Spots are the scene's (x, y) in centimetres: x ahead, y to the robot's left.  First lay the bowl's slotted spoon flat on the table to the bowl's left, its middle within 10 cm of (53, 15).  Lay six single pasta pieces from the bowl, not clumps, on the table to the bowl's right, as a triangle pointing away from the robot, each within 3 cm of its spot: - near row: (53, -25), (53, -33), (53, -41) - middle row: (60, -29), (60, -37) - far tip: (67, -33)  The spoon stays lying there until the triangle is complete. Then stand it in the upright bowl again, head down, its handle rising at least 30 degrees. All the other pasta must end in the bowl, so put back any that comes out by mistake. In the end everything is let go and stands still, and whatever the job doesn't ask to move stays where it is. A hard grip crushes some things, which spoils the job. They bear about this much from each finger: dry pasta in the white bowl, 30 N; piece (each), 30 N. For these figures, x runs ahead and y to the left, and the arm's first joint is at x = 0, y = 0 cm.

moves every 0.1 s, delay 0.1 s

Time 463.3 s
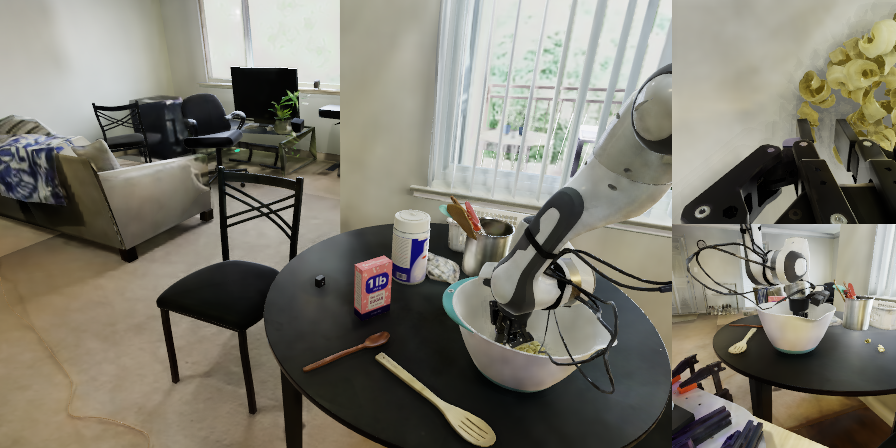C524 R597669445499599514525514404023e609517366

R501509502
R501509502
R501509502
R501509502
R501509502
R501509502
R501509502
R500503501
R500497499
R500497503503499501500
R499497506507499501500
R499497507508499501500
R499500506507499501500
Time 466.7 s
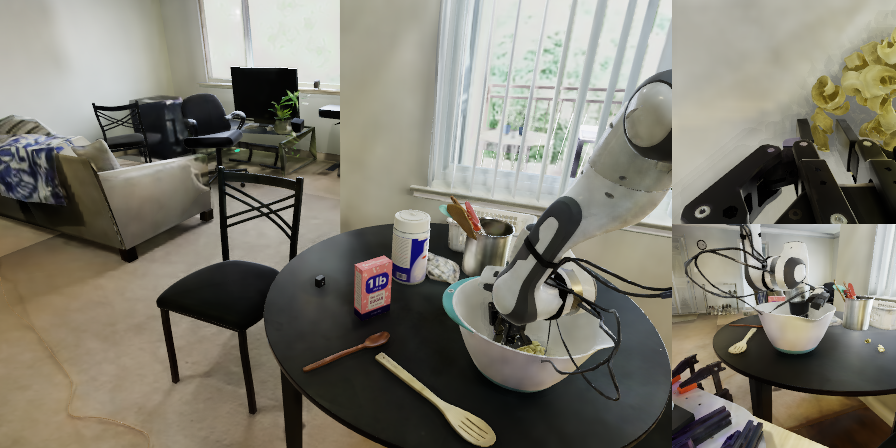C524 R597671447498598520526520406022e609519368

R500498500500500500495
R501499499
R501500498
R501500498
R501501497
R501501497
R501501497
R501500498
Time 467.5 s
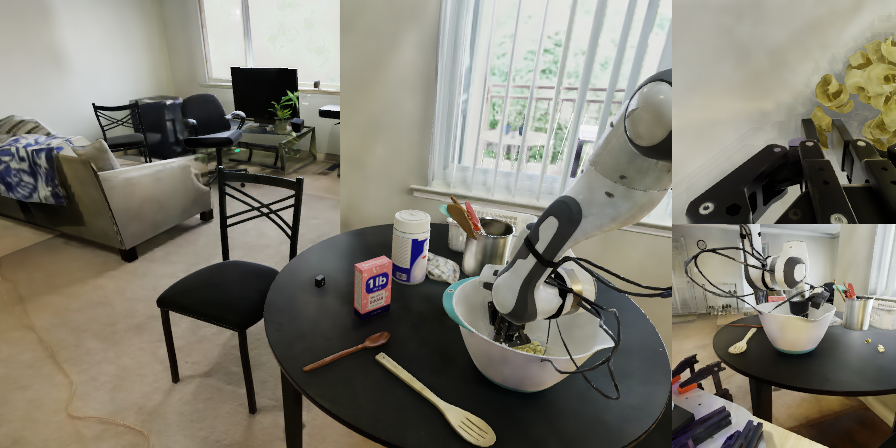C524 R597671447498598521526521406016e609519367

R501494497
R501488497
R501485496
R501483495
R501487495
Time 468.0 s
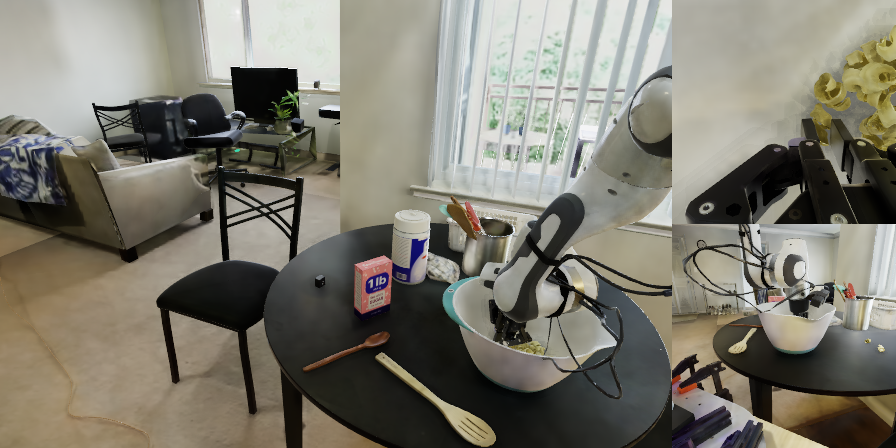C524 R597668447498598521526521406016e609517366

R500492495
R500496496
R500499497
R500500498
hold
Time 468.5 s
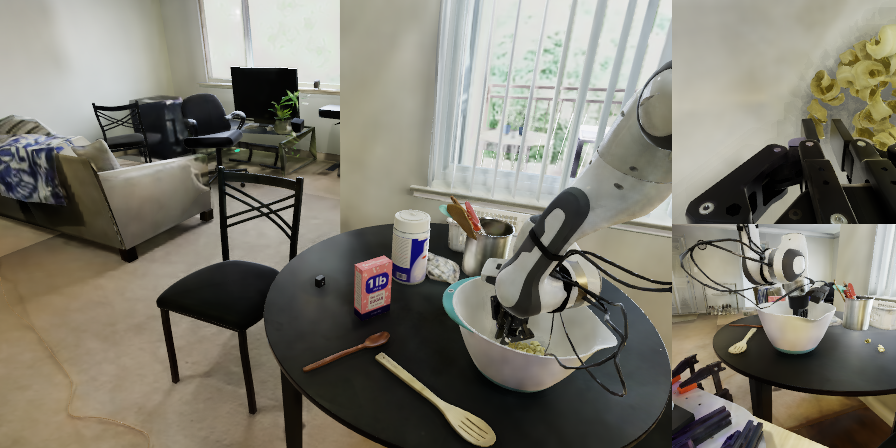C524 R597666446498598521526521406016e609516364

hold
hold
hold
hold
hold
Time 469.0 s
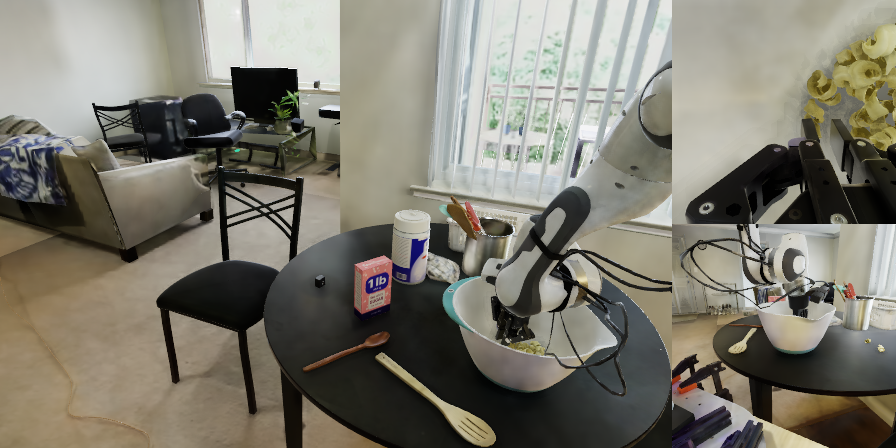C524 R597666446498598520526520406016e609515364

hold
hold
hold
R500505501500500500507
R500508502500500500507
R500511503500500500505
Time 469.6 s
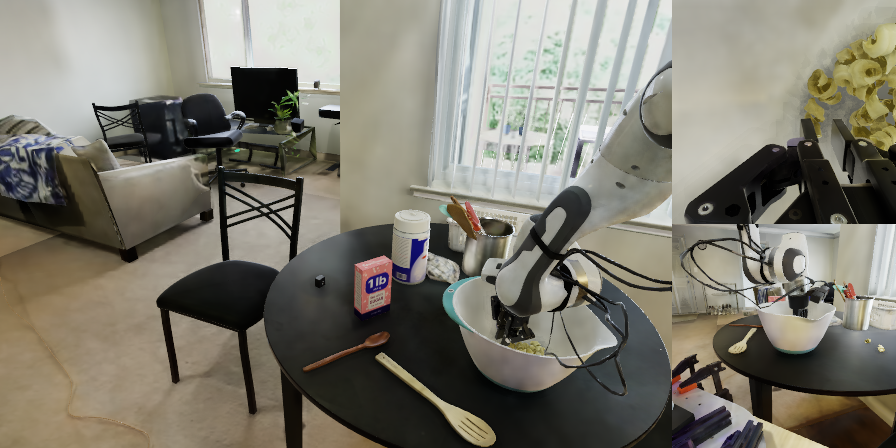C524 R597666446498598520526520406024e610515364

R500512503
R500514504
R500516505
R500516506
R500515508
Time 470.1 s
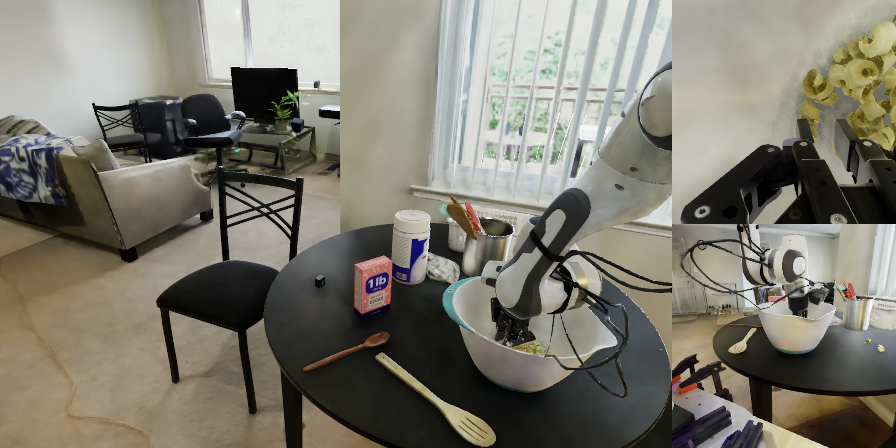C524 R597668445498598519527519405023e610516365

R500513509
R500512509
R500510509
R500509509
R500509509
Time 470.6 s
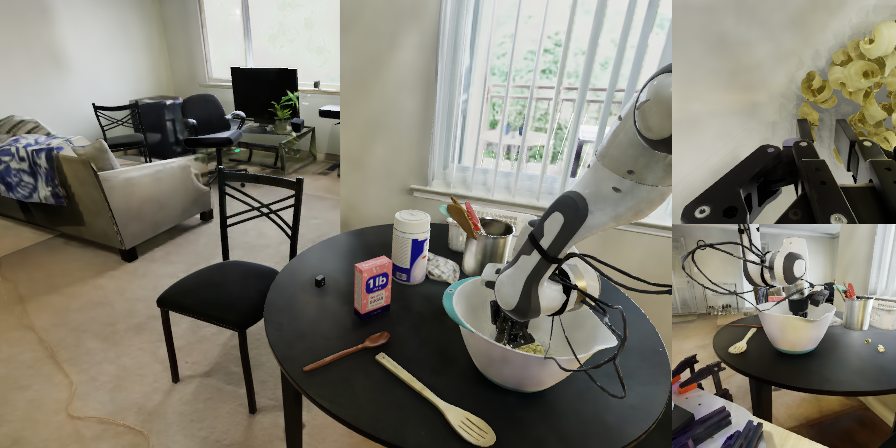C524 R597669445498598519527518405023e610517366

R500509508
R500508508
R500507505
R501504504
R501501502
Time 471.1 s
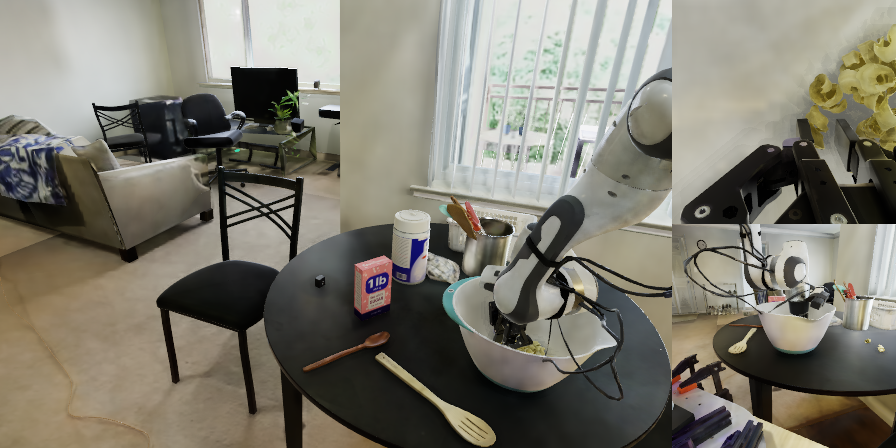C524 R597672447498598520527520406023e609519368

R501498501
R500498500
R500498500
R500498500
R500498500
R500498500
R500498500
R500498500
R500498500
R500498500
R500498500
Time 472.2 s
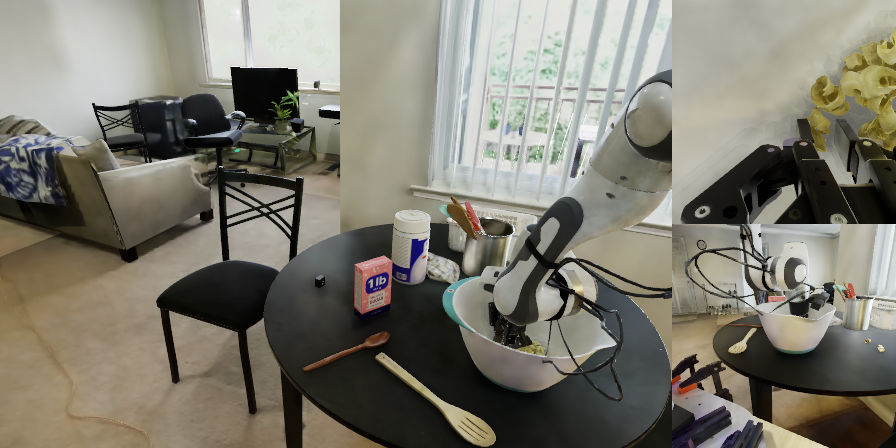C524 R597672447498598520526520406023e609519368

R500498500
R500498500500500500492
R500498500500500500492
R500498500500500500494
R499500497
R499500496
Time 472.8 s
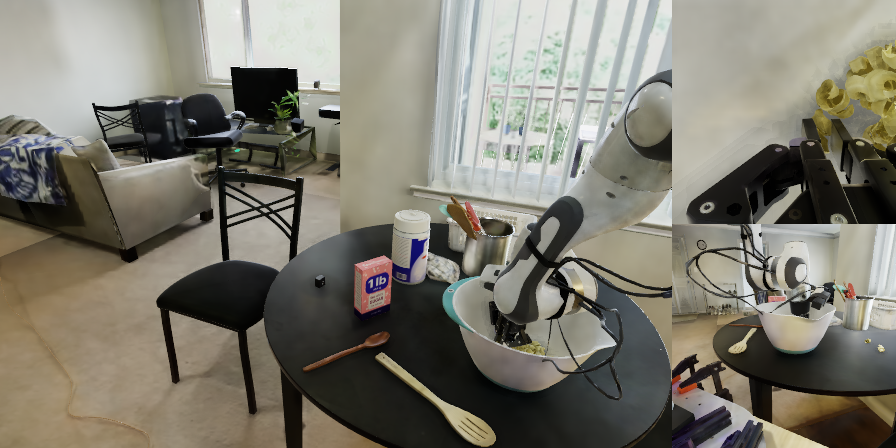C524 R598671448498598521526521406015e609519368

R499501496
R499501496
R499501496
R499501496
R500501496
R500495496
R500489496
R500484496
R500482495
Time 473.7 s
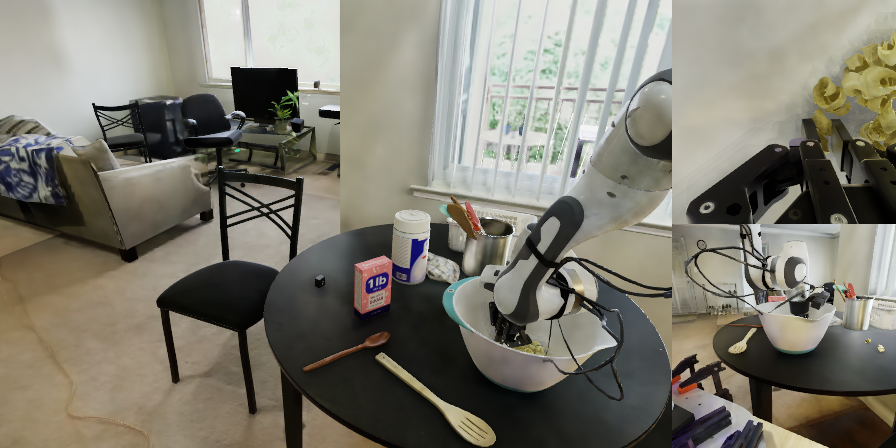C524 R597670447498598521526521406015e609518367

R500486495
R500491495
R500495496
R500498496
R500499498
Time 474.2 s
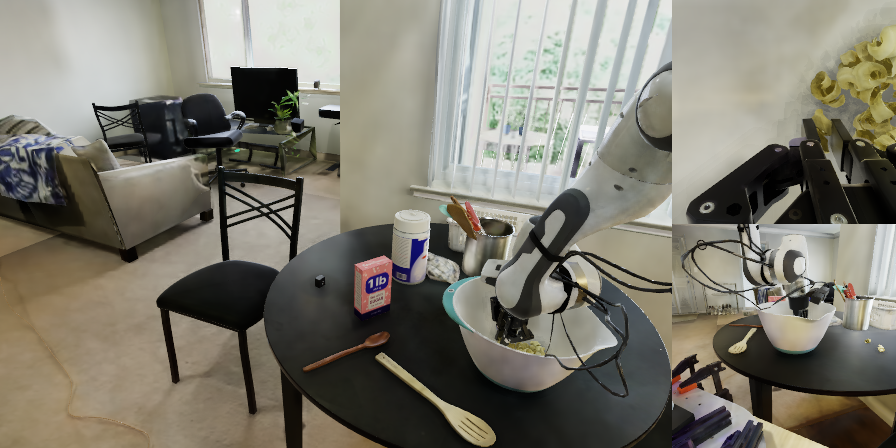C524 R597667446498598521527521406015e609516364

hold
hold
hold
hold
hold
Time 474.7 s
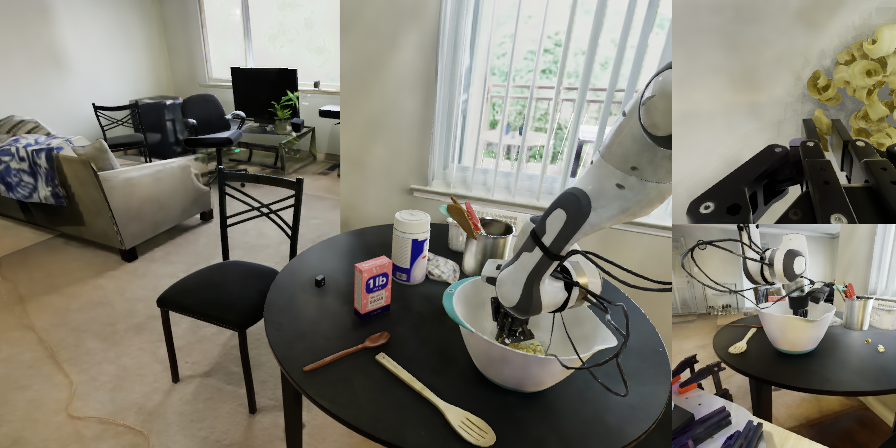C524 R597666446498598520526520406015e610515364

hold
hold
R500487498
R501474496
R501452492499505501500
R502435488498510502500
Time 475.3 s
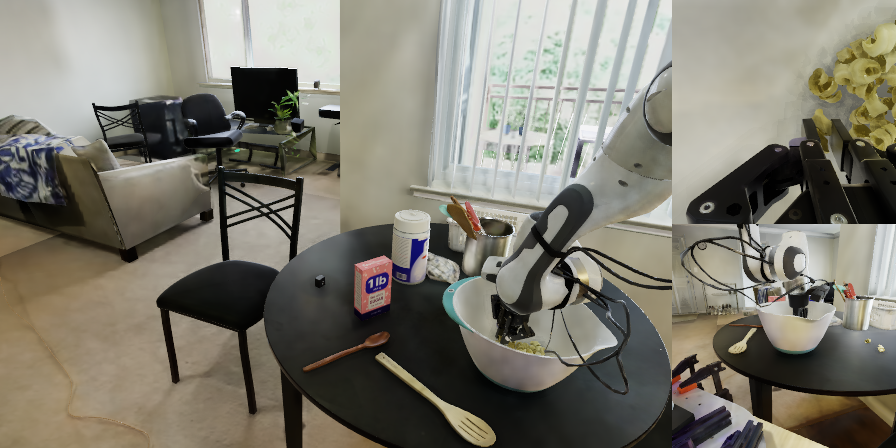C524 R597662446498598520525520405015e611512359

R504424487497515502500
R504420486496518503500
R515428494496522504500
R525439504496524505500
R533460515496522505500
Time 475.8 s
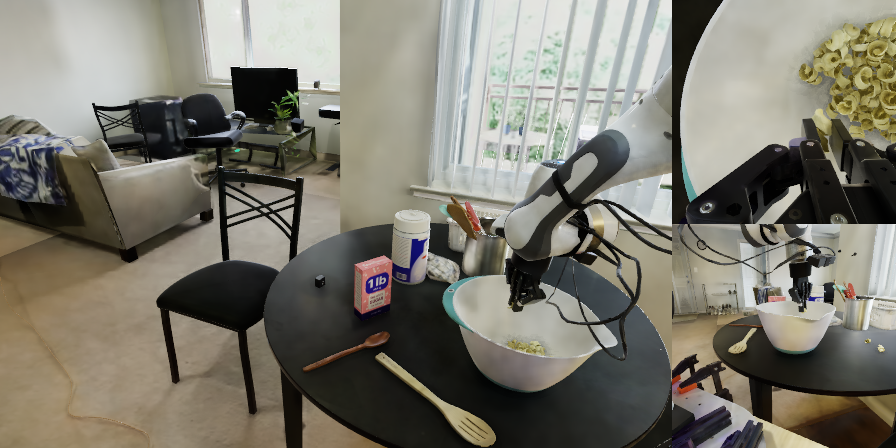C524 R602635443501599515504515401015e613502344

R537478525497519505500
R536491532497516505500
R522500527498511504500
R521505531498510504500
R522508534498511504500
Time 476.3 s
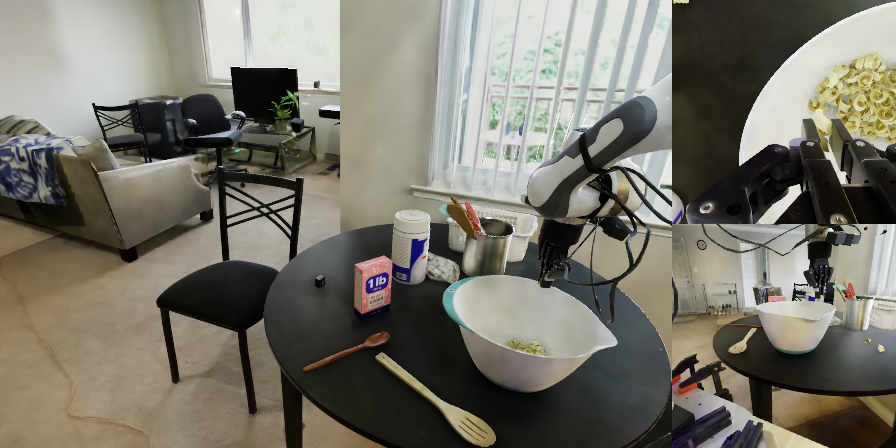C524 R617626448501599512485512402015e616500341

R528508539498512504500
R521509534498509504500
R523510536498509504500
R524511537498510504500
R529511541498512504500
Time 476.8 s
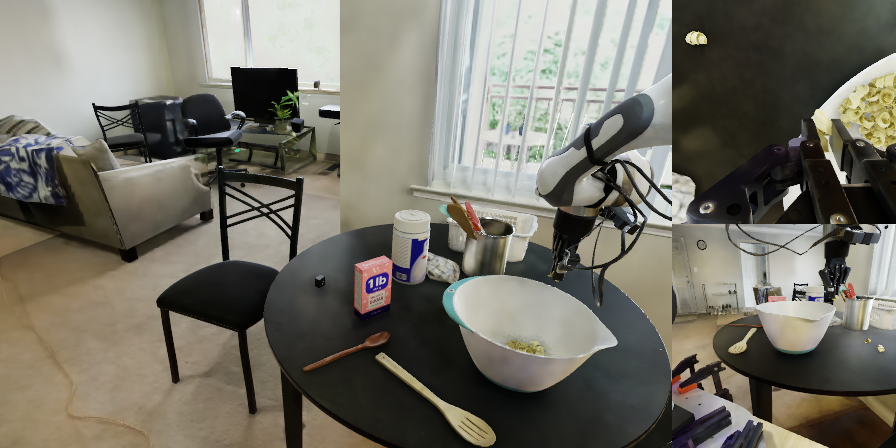C524 R627627456501600509473509404015e618504347

R521511535499509503500
R522518535498511503500
R521525536498513504500
R525529538497515504500
R523539536497516504500
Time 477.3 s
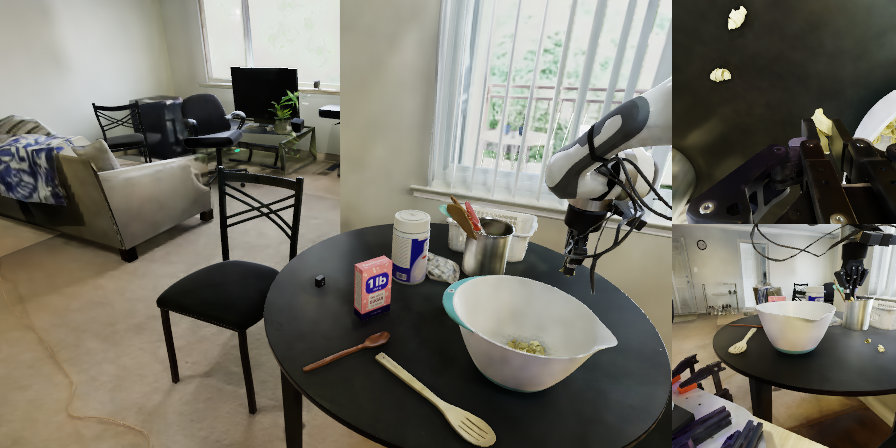C524 R638629464501600506459506409015e621509356

R519548533497517503500
R513554530497517503500
R505558525498515502500
R500559521499513502500
R497560519500512502500
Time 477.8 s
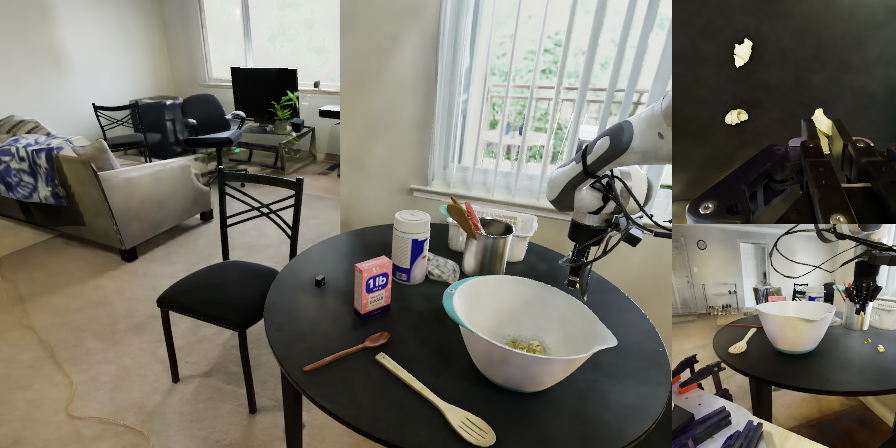C524 R645645468501600500442501418015e623519367

R497545518501509501500
R497544518501508501500
R497541518502508501500
R497540517502508501500
R497539516502507500500
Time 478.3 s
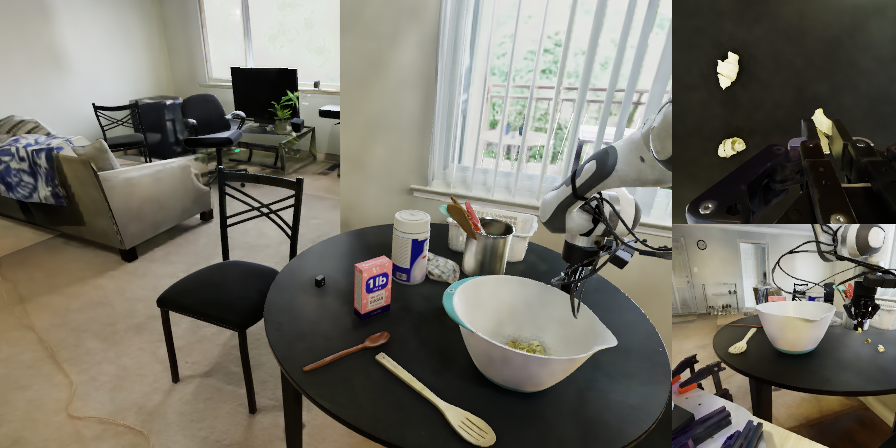C524 R645658469500600498434498425015e624526373

R497536516502506500500
R497528516502504500500
R497525515503503500500
R497522515503502500500
R497522514503501500500
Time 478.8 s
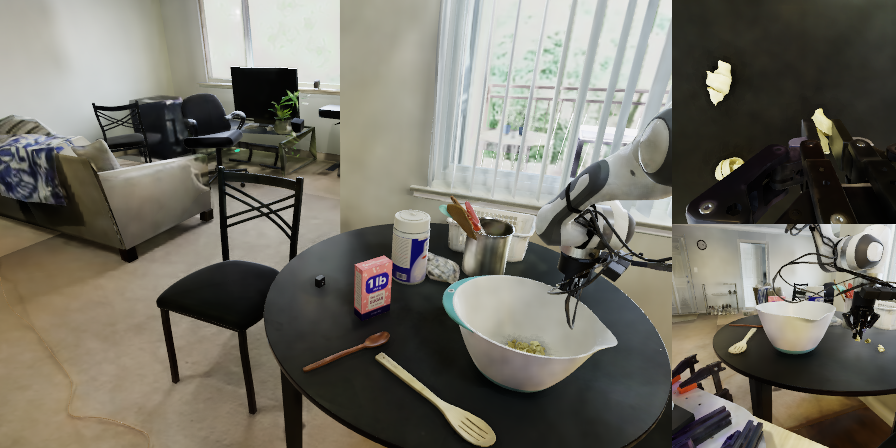C524 R645665469500600497430497428015e625531377

R497522513503501500500
R497523513503501500500
R497523513503501500500
R496521513503500500500
R496518513503500500500
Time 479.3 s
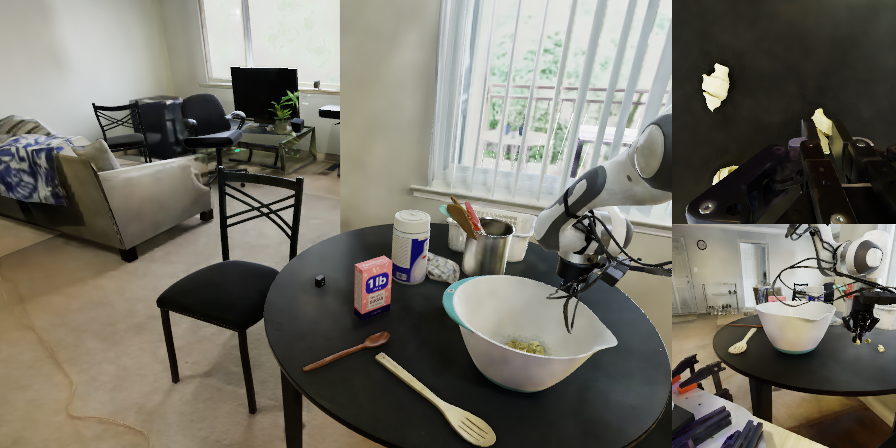C524 R645668469500600497430497428015e625533378

R496515513503500500500
R496514513503500500500
R496513513503500500500
R497512510
R499509507
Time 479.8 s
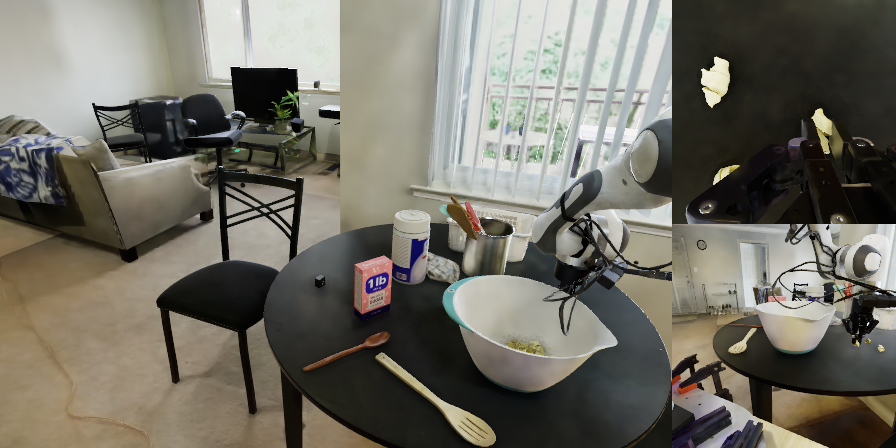C524 R644671472500600499429499429015e624535379

R501505504
R502501502
R502498500
R501498499
R500498498
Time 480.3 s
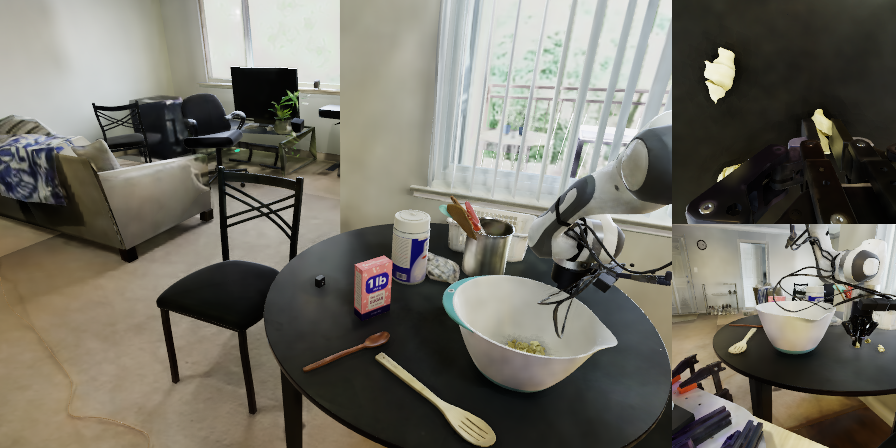C524 R644673473500600500430500429015e623537381

R499498498
R499498498
R499498497
R499498497
R499498497
R499498497
R499498497500501500508
R499498497500501500508
R499498497500501500506
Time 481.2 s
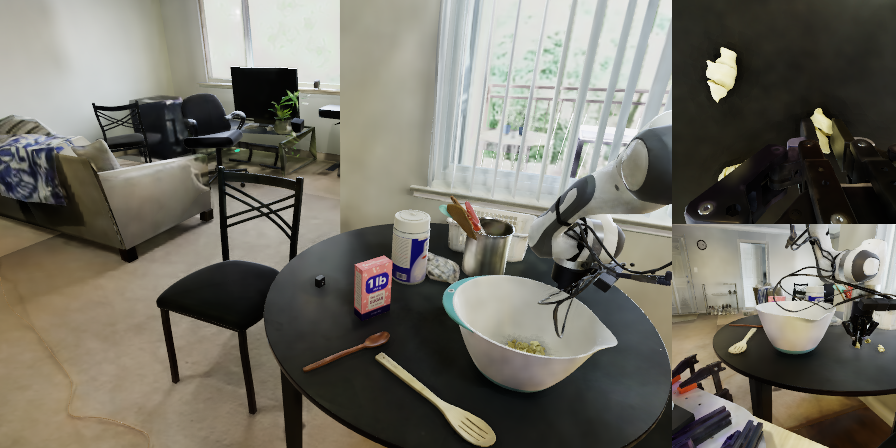C524 R644673473500600500430500428024e623537381

R499498497
R499499497
R499499498
hold
hold
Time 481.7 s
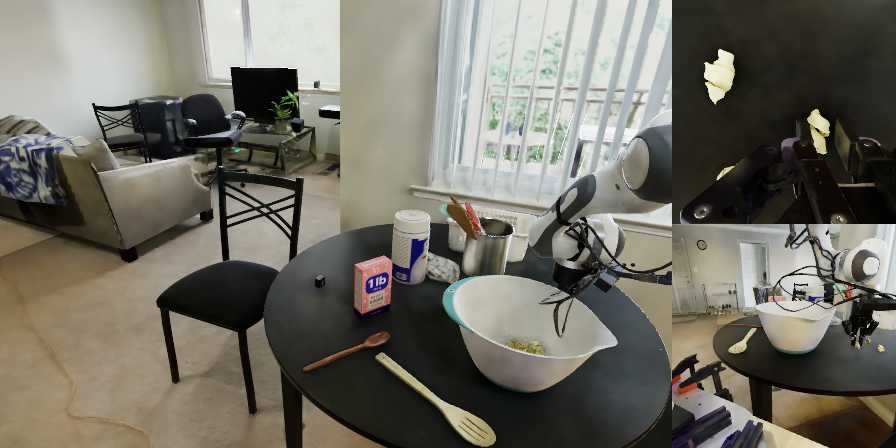C524 R644672472500600499430500428024e623537380

hold
hold
R499487501
R500474501
R500452501500498500500
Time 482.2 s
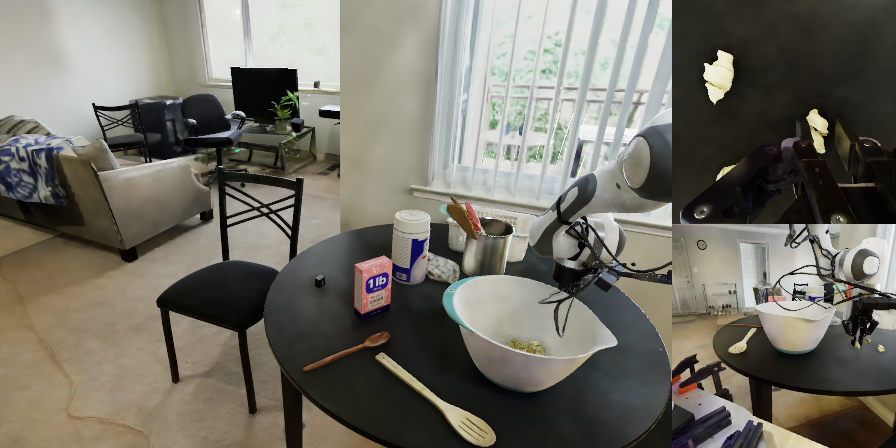C524 R644670473500600500430500429024e623534379

R499435498499495500500
R499424495498493500500
R500420492498491500500
R491425484498488499500
R482432478498486498500
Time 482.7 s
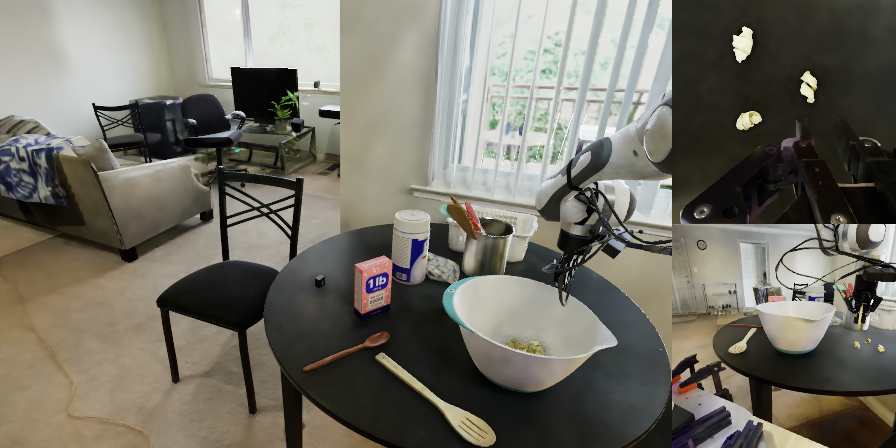C524 R642645475498600502433500426024e622523371

R472452472497487498500
R466469469497488498500
R464481467497489497500
R477491475498491497500
R478495476498492497500
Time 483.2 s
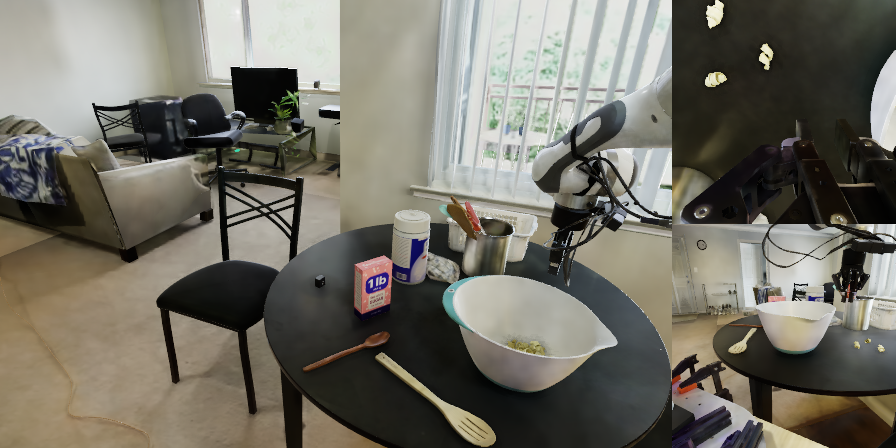C524 R629631466497600500442499419024e619512360

R477497477499493497500
R472498476500493497500
R479498483501494497500
R477497483501495496500
R475497482501495496500
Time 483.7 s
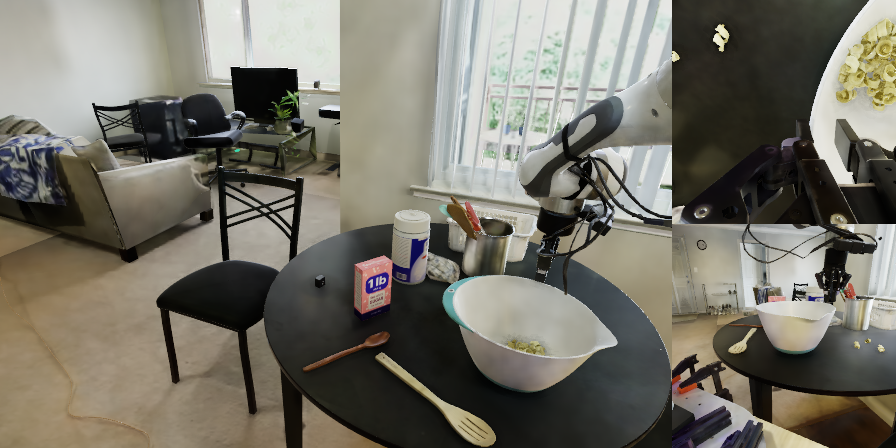C524 R617631458496600498448497415024e616508354

R469497480501495496500
R477497486502496497500
R476498485502496497500
R475499484502496497500
R470499482502495496500
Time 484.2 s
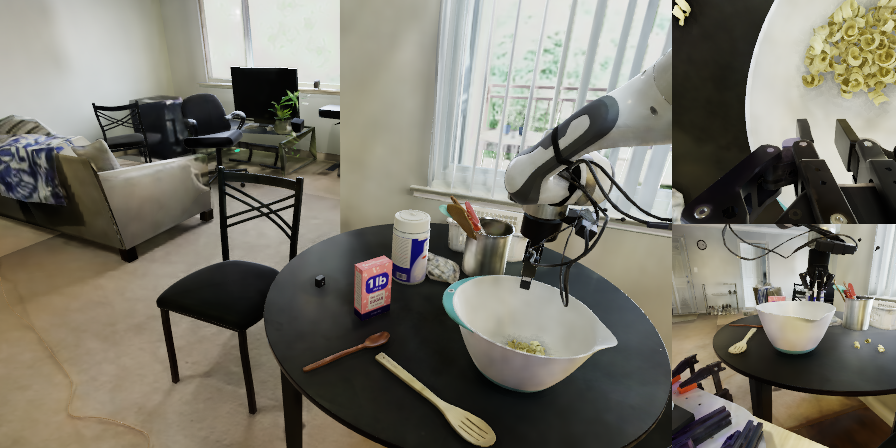C524 R605631450497600498452497412024e613505349

R478499487502496496500
R477503487502496497500
R476508487502495497500
R473513485502494497500
R477524489502493497500
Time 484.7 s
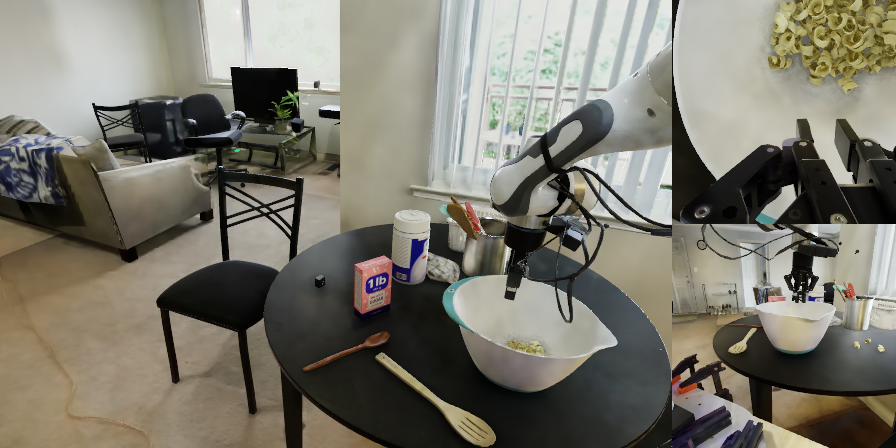C524 R593634443497600498457497410024e610503346

R483534494502492497500
R490540499502493497500
R497546505501494497500
R500546509501494498500
R501542512501495498500
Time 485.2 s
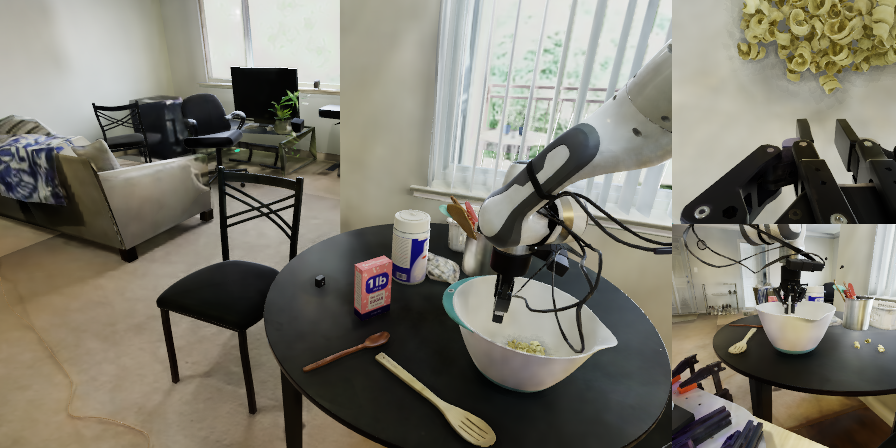C524 R588646437498600499463498407024e608505350

R501536513501495498500
R501529514501494498500
R501519515501495499500
R501516515502495499500
R501514516502496499500
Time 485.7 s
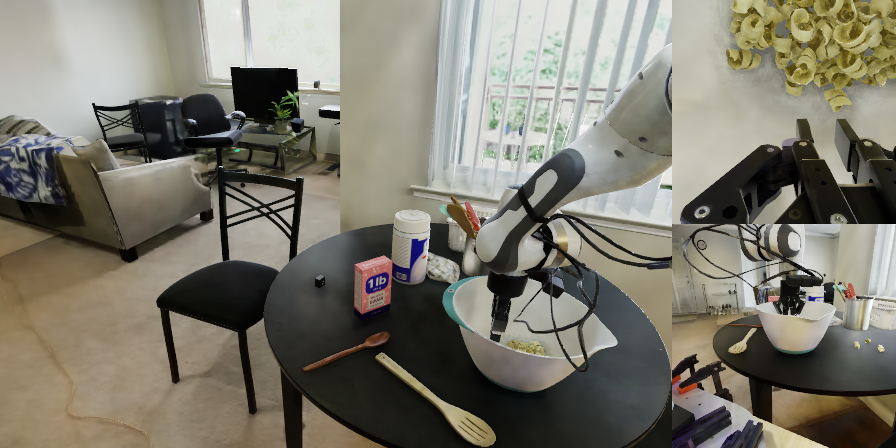C524 R588656437499600498464498407024e608509356

R501514516501496499500
R501515515501496499500
R501515515501496499500
R501516516501496499500
R501514516501496499500
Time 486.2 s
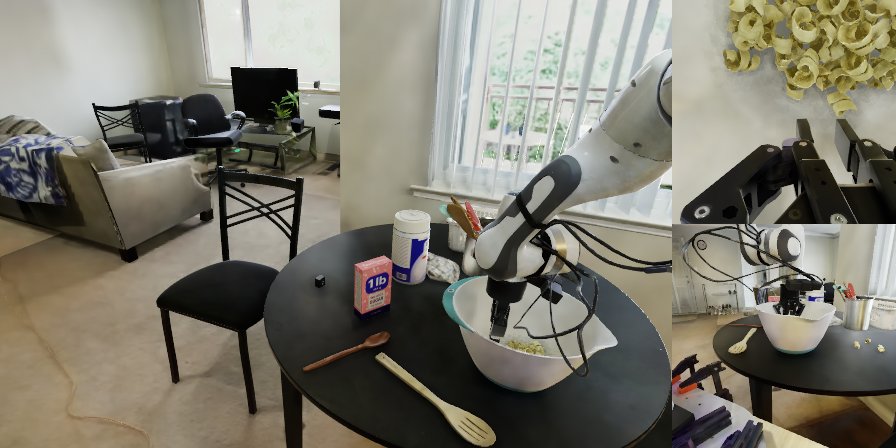C524 R588659437498600498464498407024e607511358

R501511517501496498500
R501509517501496498500
R501507517502496499500
R501506517502496499500
R501506516501496499500
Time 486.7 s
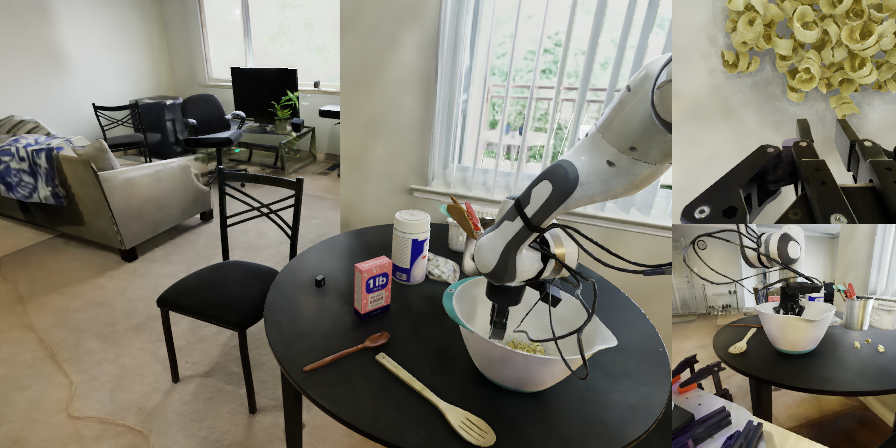C524 R588660437499600499465499406024e607512359

R502505514501497499500
R502505510
R503503506
R503501502
R502499500
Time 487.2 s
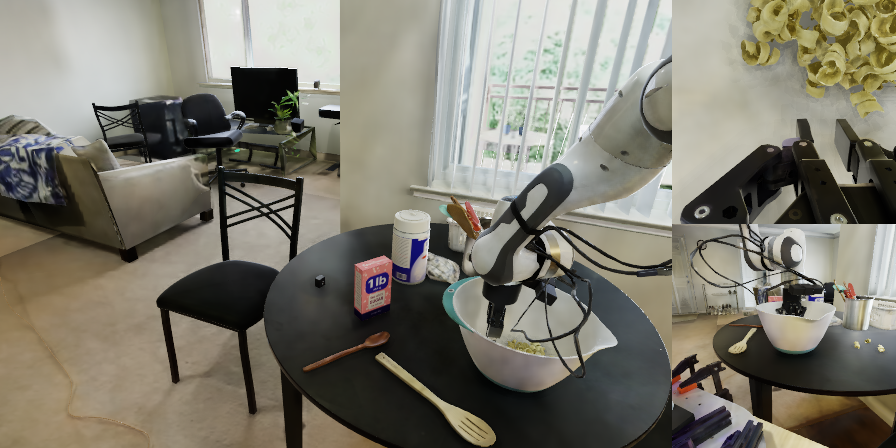C524 R588662441500600500468500405024e607514362

R501498498
R500497498
R500497498
R500497498
R500498498
R500498498
R500498498
R500498498
R503508497500503500500
R506516495500505500500
R508522495500507500500
R507523496500508500500
R503523498500507500500
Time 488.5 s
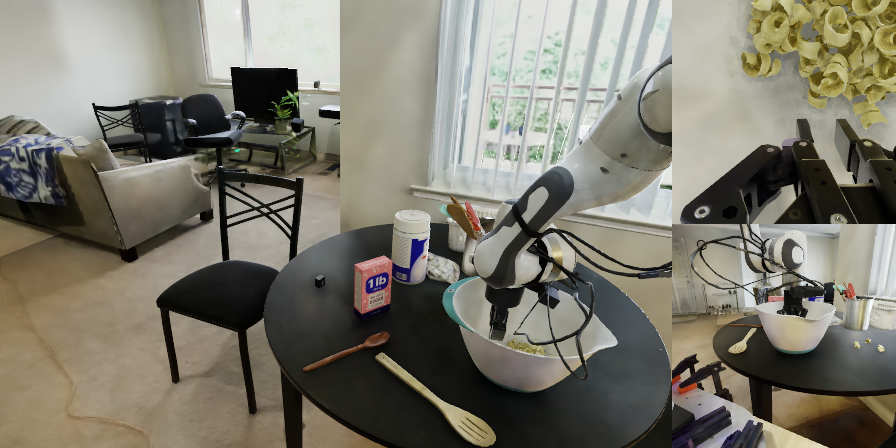C524 R591665440500600499465499406024e607515363

R500522499500505500500
R498519500500504500500
R498516502501504500500
R498514503501504500500
R498512503501503500500
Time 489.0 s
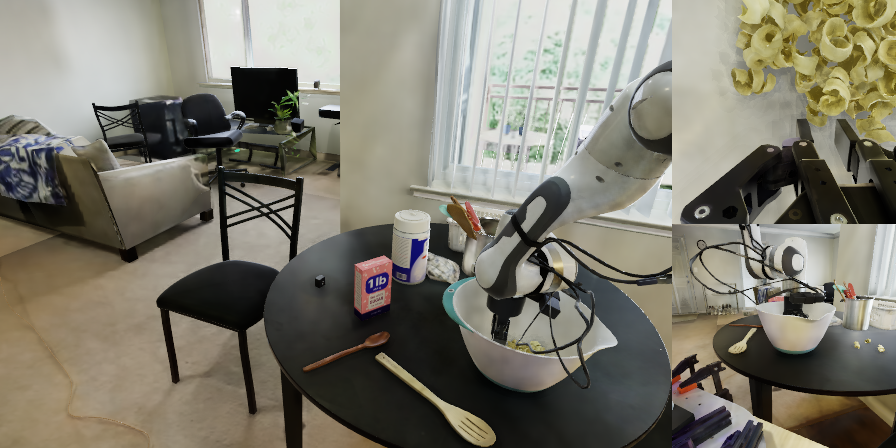C524 R591669439500600499464499407024e607517365

R498511503500503500500
R498510503500503500500
R500509503500503500500
R502509502501503500500
R505509501501503500500
R506509500
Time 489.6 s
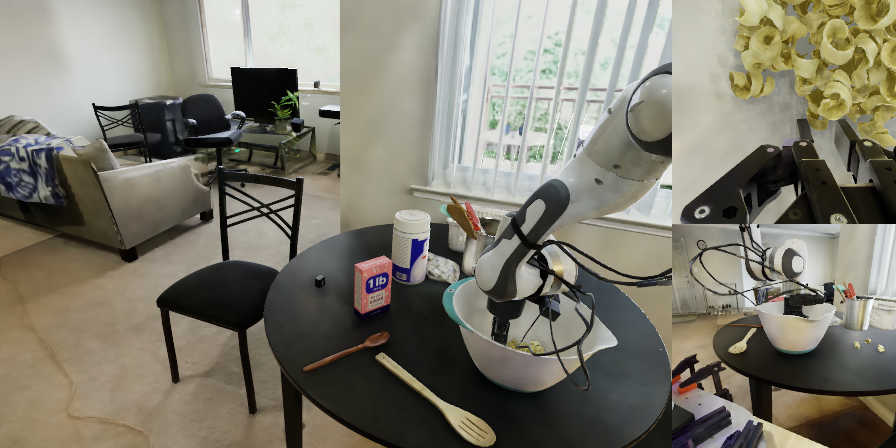C524 R592670439500600499463499407024e607517366

R505508499
R503508499
R501507499
R500507499
R500507499
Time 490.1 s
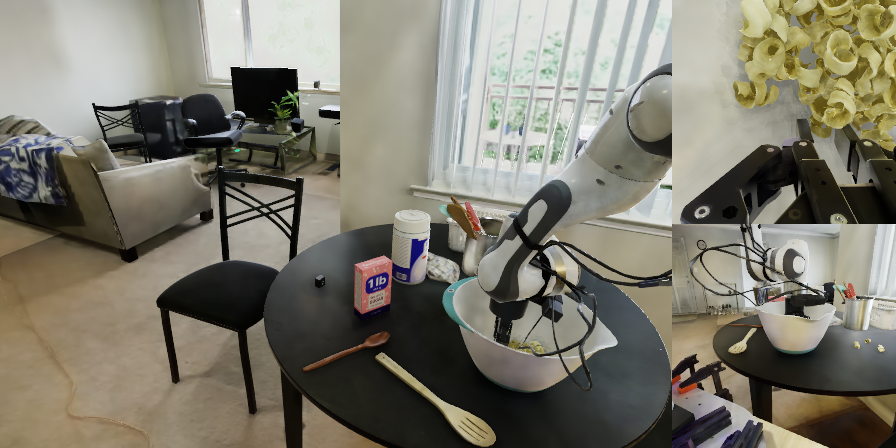C524 R593670439500600499463499407024e608518366

R500507499
R500507499
R500505500
R500503500
hold
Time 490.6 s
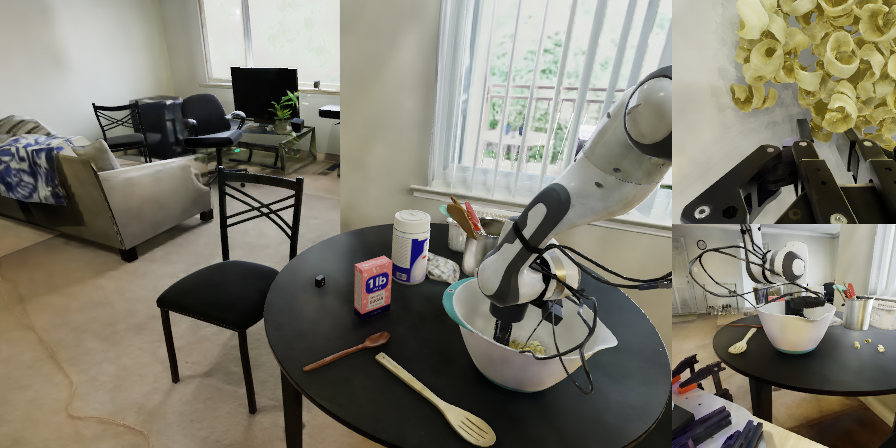C524 R593672439500600500462500408024e608518367

hold
hold
hold
R500499500499500500493
R500499500499500500493
